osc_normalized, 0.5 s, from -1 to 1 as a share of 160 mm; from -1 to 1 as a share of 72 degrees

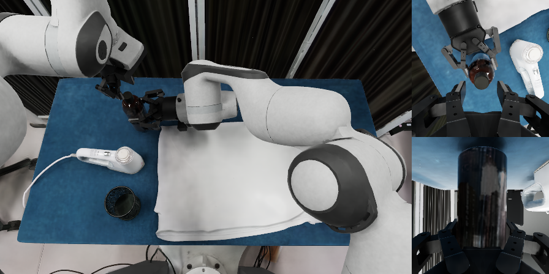R 567 250 109, 0 97 -24, -100 0 0, 60. L 566 243 251, -1 0 -100, -93 36 1, 46. Camera 191 -2 857, 37 2 -93, 6 -100 0

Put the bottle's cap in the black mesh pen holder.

[0.000, -0.001, 0.001, 0.000, 0.000, 0.000, 0.51, 0.001, -0.002, 0.010, -0.001, -0.001, -0.001, -0.08]
